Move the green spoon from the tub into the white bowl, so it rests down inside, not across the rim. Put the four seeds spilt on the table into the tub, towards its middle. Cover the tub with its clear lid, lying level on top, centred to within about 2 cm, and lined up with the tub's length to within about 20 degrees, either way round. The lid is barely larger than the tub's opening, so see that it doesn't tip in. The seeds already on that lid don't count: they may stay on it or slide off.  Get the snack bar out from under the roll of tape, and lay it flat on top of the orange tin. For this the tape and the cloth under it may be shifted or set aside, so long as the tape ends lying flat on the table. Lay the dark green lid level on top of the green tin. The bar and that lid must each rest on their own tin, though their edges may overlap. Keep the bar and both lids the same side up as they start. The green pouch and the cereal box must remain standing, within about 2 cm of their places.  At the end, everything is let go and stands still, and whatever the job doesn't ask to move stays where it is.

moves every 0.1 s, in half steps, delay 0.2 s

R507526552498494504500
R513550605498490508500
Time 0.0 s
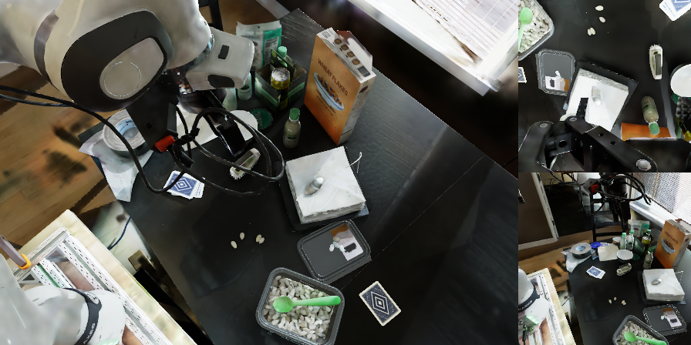C564 R483630329519598500444511582088e390541242

R521572653499484511500
R526586685498484514500
R532592696497484516500
R534594701496484518500
R536592702498486519500
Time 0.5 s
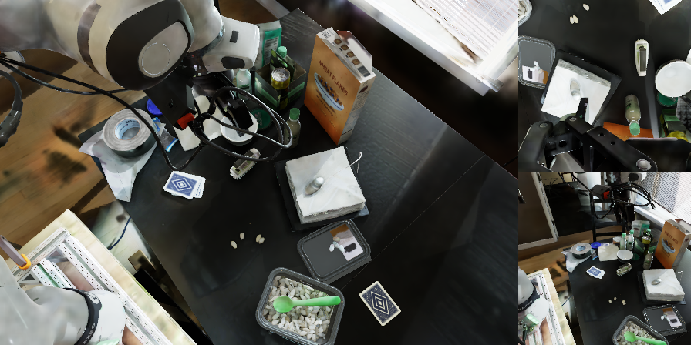C564 R484639346516599501437510577088e402540255

R537590703499486517500
R538588701499486517500
R538586701498484514500
R540584689496484514500
R544582680494484513500
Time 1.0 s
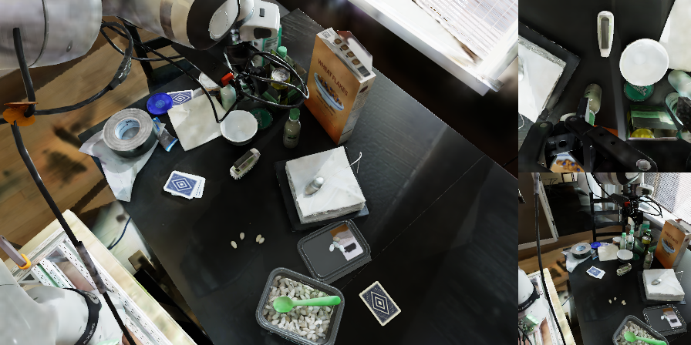C564 R487654376508600501429505570088e424546279

R554574653494488508500
R561568634496492505500
R558552602497494501500
R549538578
R537518548
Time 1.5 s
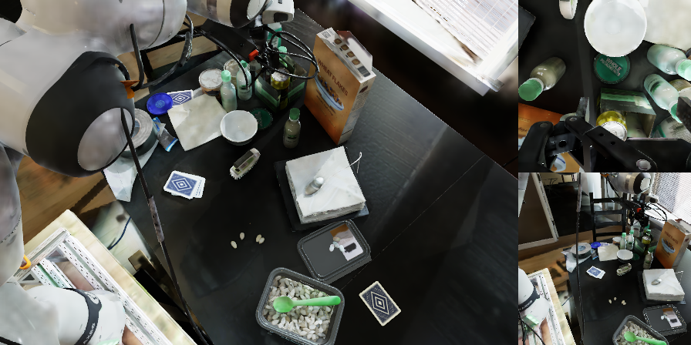C564 R493671407500600501424499565088e440567303

R524504529
R517494515495496497500
R512490508495496497500
R510490502495496496500
R508494502
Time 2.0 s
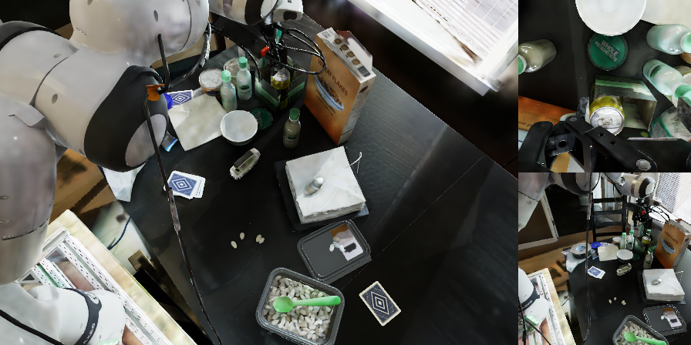C564 R497675414499600502424498565088e444578310

R504500500
hold
hold
hold
hold
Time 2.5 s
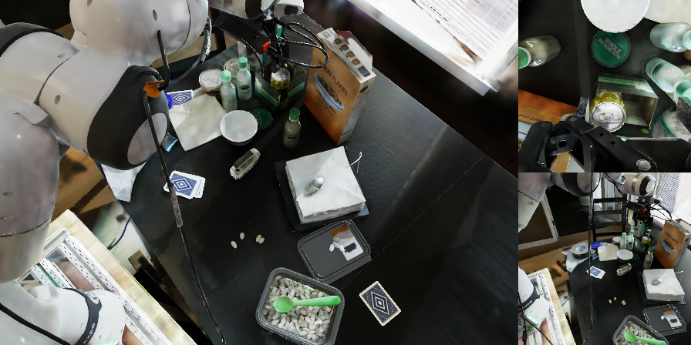C564 R498674415501600500423501563088e444579311

hold
hold
R500522500502502501460
R499548502499502502460
R496572500501500503460
R494588499502500501460
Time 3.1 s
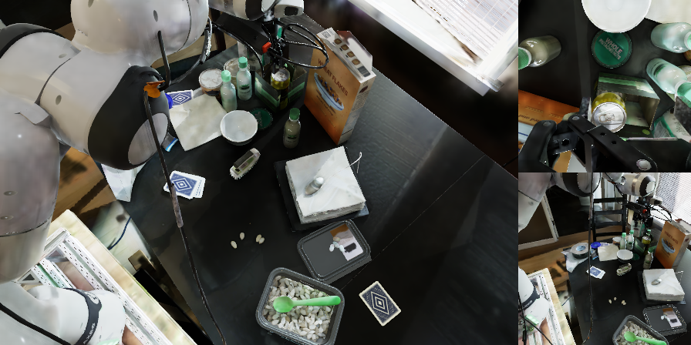C564 R498675415501600499423501563079e444580312

R494592499503500499460
R492592494503502499460
R489598490503502499460
R487604490503502499466
R485612489503502499476
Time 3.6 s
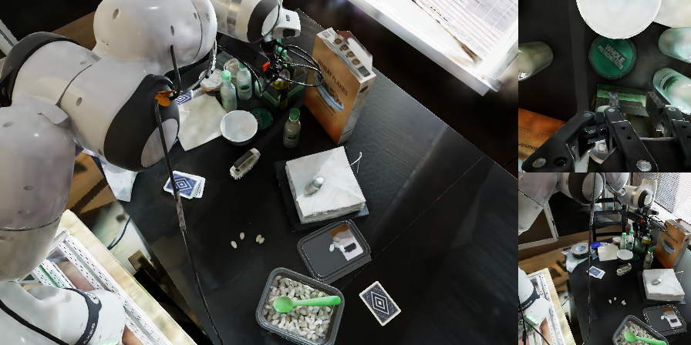C564 R497689414499600498422501563034e446585314

R485616489503502499486
R486616491
R487614494
R486594491504504495500
R485576491504504495500
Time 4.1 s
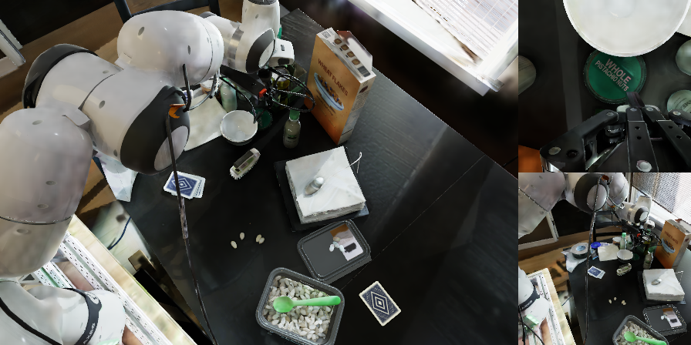C564 R495711411499600498422500562000e448593316

R488544492504506495500
R491518496504506497500
R496500498504506497500
R498494499504506497500
R499494497503506499500
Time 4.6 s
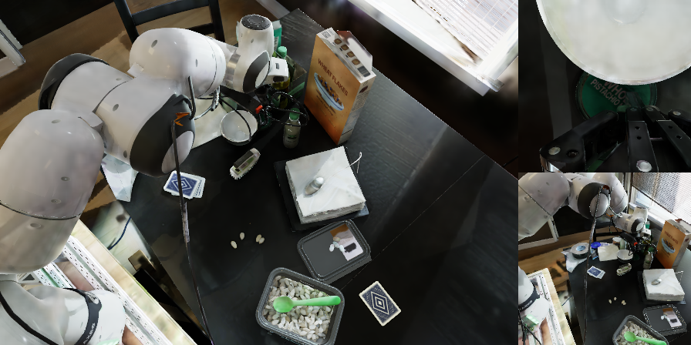C564 R493724410500600498421501562000e448598318

R497496496503506499500
R497496496
R496496494
R496494494
R498494495
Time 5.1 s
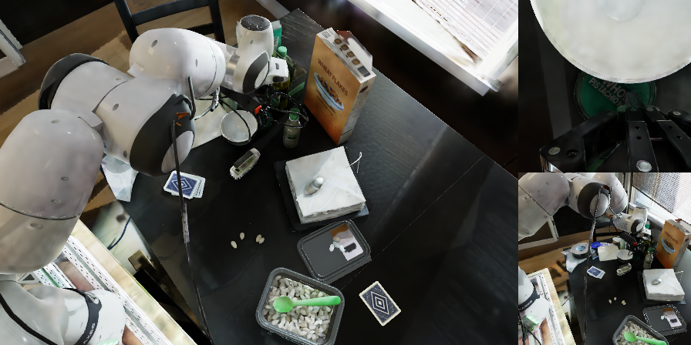C564 R493724411500600500423500563000e448598318

R500496496
hold
hold
hold
hold
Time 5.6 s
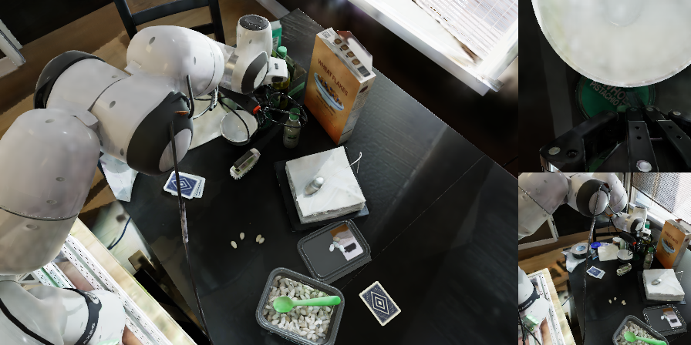C564 R492723410500600500423501564000e448596318

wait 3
R498504504
R498508504
R498510504
R498514504
R498516504
R500518504
R500516504
R500514504
R502510505
R502510505
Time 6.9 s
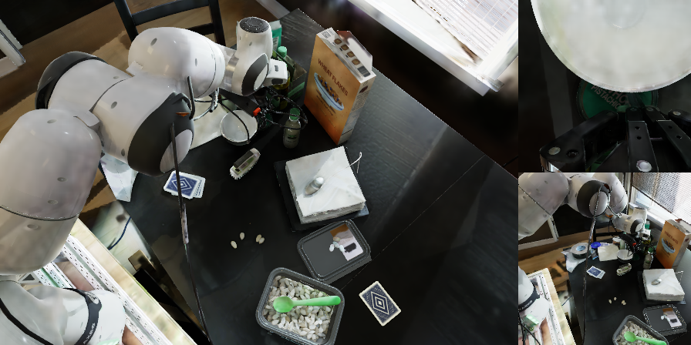C564 R492724409500600499423501564000e448597318

R502508505
R502508505
R502508505
R502506505
R502506505
R502506505
R500506504
R499506502
R497506501
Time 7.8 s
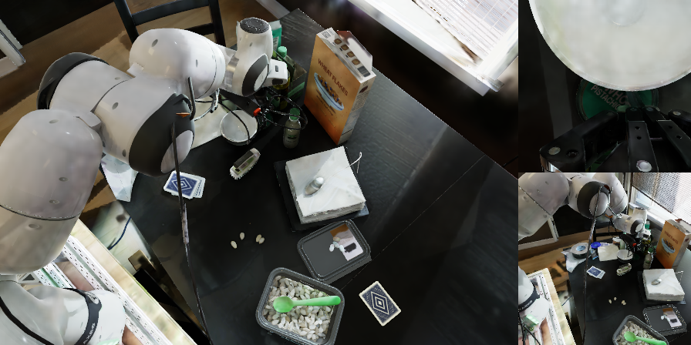C564 R493725410500600500423500564000e448597318

R502506490
R507506481
R516506481
R523506480
R519506483
R511506485
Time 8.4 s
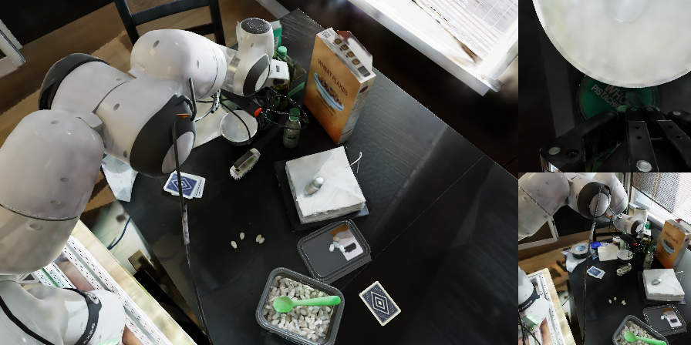C564 R494725410500600500423500564000e448598318

R505506489
R502506492
R502506492
R502506492
R502506492
R502506492
R500494496
R500482500
R500478500
R500472500
R513474506507492494540
R523476513515486487540
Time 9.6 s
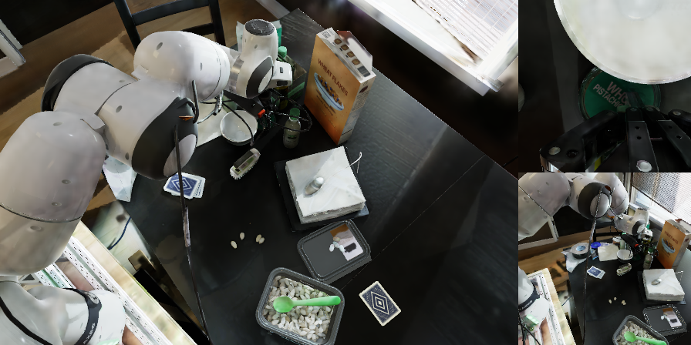C564 R496724409500600500423500564000e449598317

R532480517521482483540
R533488513524480482540
R521486503515486487540
R509484495508492493540
R500482491502496496540
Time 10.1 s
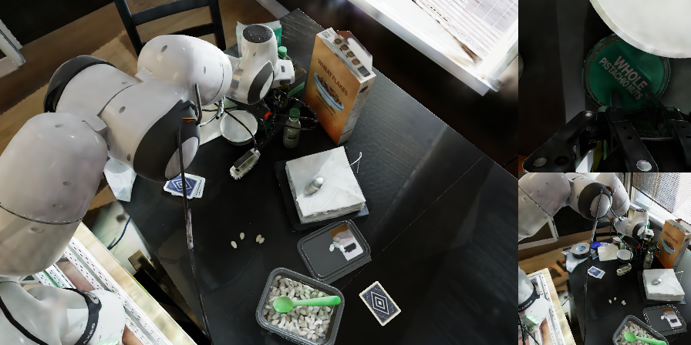C564 R501724413508599512418500558036e450598317

R497480492501498498537
R497478492501498498528
R497478492501498498518
R496478489498498499509
R499482488
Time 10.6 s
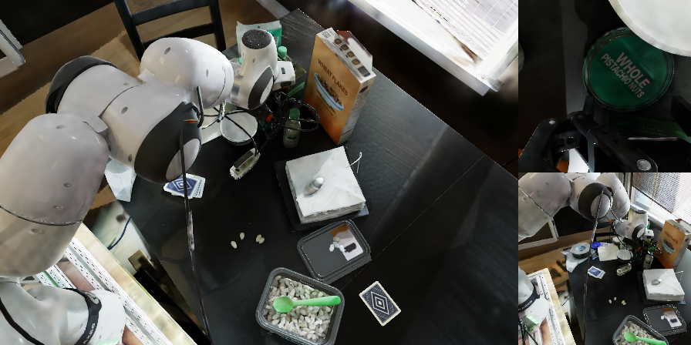C564 R502725414510598515417500556083e451597316

R498486490
R500494491
R498500495
R499504497
R500504500
